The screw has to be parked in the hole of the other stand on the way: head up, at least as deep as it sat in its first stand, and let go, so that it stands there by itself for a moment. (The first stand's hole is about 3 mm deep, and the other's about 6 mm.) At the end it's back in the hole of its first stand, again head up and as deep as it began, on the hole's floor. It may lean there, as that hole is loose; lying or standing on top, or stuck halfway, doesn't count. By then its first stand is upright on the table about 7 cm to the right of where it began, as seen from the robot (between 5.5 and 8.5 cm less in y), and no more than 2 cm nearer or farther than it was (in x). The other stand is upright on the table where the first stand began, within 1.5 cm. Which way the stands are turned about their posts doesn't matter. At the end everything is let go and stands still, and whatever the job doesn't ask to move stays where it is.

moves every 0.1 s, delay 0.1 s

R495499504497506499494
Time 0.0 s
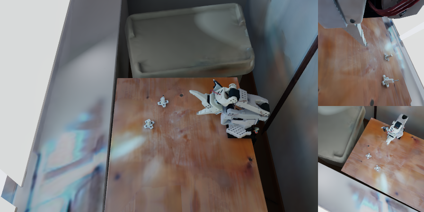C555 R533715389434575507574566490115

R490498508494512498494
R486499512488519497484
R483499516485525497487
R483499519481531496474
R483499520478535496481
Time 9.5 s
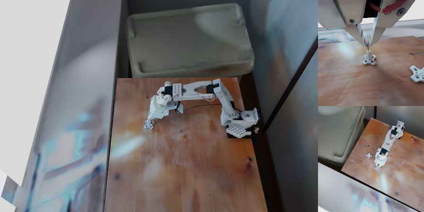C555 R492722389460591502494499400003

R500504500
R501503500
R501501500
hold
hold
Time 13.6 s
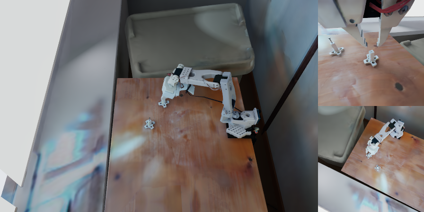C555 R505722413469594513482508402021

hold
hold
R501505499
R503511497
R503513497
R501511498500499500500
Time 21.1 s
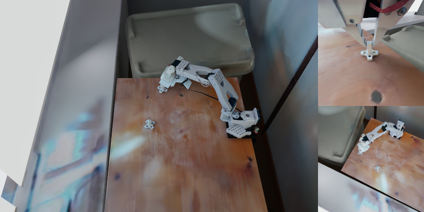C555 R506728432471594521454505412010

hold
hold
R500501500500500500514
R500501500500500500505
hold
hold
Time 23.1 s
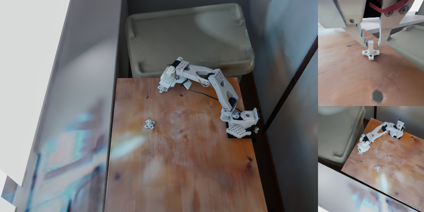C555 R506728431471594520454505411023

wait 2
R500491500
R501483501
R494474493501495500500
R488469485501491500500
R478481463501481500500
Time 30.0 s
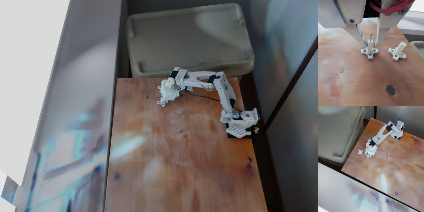C555 R505729414477597510506512401019

R499499496
R499499498
R499499498
hold
R499499498
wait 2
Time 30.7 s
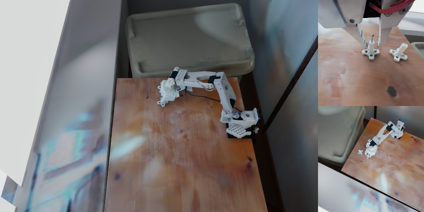C555 R505728413476597510508513401023

hold
R500496501500502501500
R500492503499504501500
R500493503499510503500
R500495503498515505500
R501495503497518507500
R502497503496521507500
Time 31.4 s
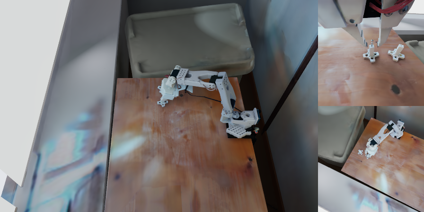C555 R505725413473596511491509401023

R502497503496519506495
R502498503497516505495
R502498503498512505495
R502498504499509503500
R502497503499506502500
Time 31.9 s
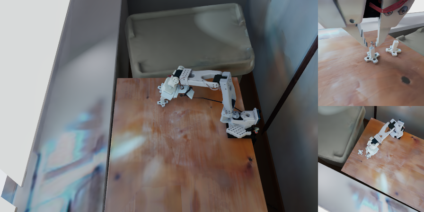C555 R505724414468594514465502406018

R502497502
R502498502
R502500502
R502501502
R501501502
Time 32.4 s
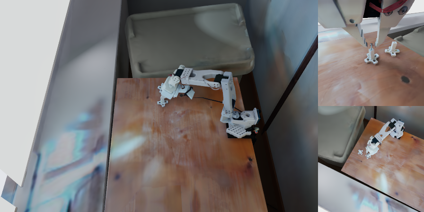C555 R506723414467593514462501407018

R501500502
hold
hold
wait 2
R500500503500500500491
R501499505501500500491
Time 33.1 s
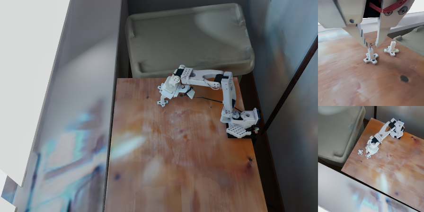C555 R506723414467593515461501408016

R501499503501500500485
R500500501500499499490
hold
hold
hold
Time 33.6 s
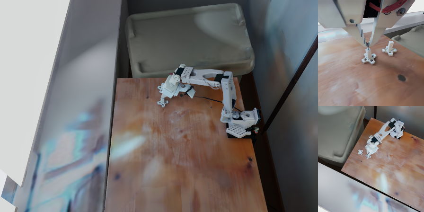C555 R507723415468593515460501408003

hold
hold
hold
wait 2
R499500499
R499499500
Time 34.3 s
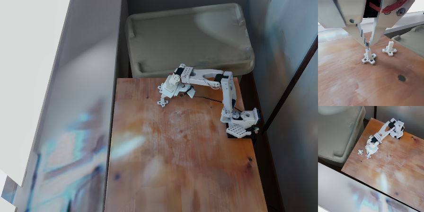C555 R506723415468593515460501408003

R499498500
R499497499
R499497500
R499497500
R499496500
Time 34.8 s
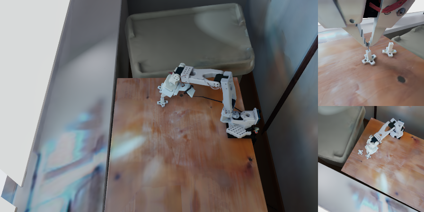C555 R506722415468594515460501408003

R500489501500501501497
R501481502
R502484520500508501497
R502489538500515501497
R504500536500513500497
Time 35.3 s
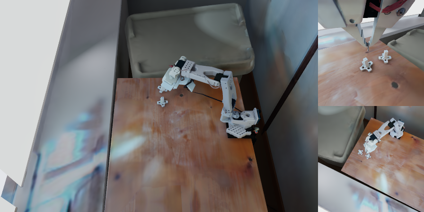C555 R507715420468593517454501411003

R503504526500509500497
R501505514500505500497
R501506507
R500504501
hold
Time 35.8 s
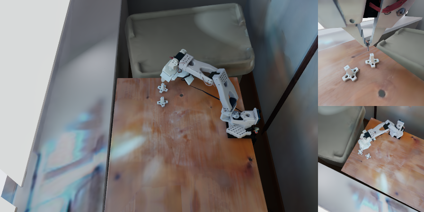C555 R507717430470593521444501417003

hold
hold
hold
R501505503
R502510505
R503510504
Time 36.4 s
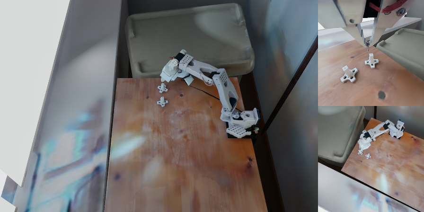C555 R507718431469593522443501418003

R502508503
R500504502
R500502500
hold
hold
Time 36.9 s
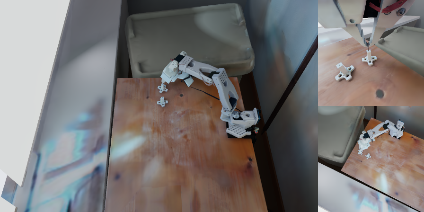C555 R508721432471593522442501418003

hold
R500501501500499500497
R500502501
R499501501
R499500501
R499501501
R500501500
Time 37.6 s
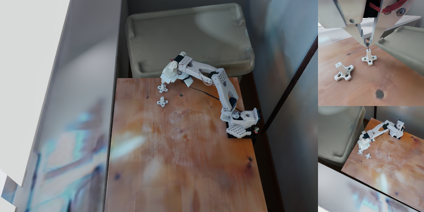C555 R508722432471593522443501418003

R500502500
hold
R500502500
R500502500
hold
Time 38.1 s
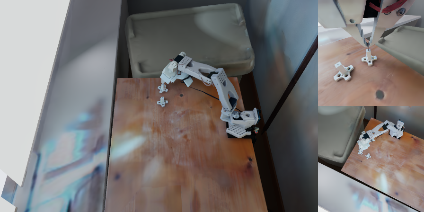C555 R508722432471593521443501418003

hold
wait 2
R501501500500500500514
R501501500500500500505
hold
hold
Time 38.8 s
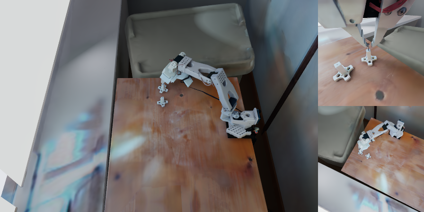C555 R507722432471593522443501418009

hold
hold
hold
R497500497499500500510
R495501493499500500510
R497501494499500500507
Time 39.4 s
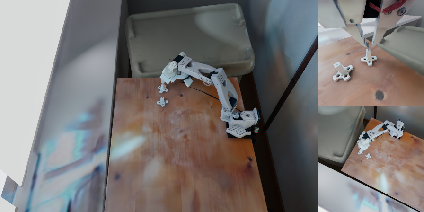C555 R507722432471593522443501418011

R498500497
R498500497
R499500497
R499499498
R498500498
R499500498
hold
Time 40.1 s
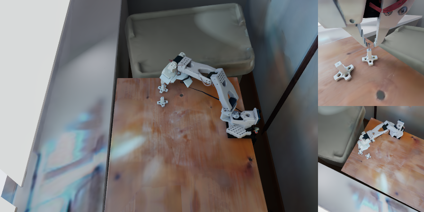C555 R507722432471593521443501418015

hold
hold
R500493500
R501485500
R506478497501501502500
R512474494503501504500
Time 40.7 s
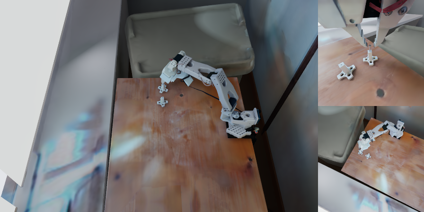C555 R508719431471594521444501417015

R513478493503501504500
R511484494502501503500
R507492497
R503496500
hold
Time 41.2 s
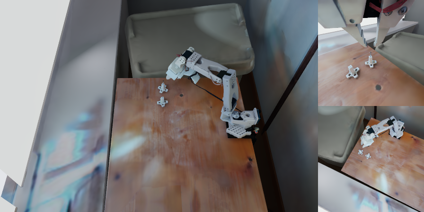C555 R512711428467591524443501418015

hold
hold
hold
hold
hold
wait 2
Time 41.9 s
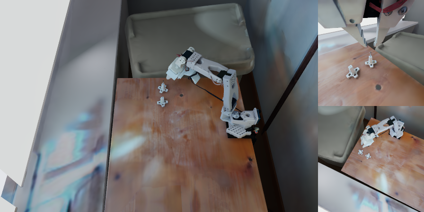C555 R512711428467591524443501418015

hold
hold
hold
hold
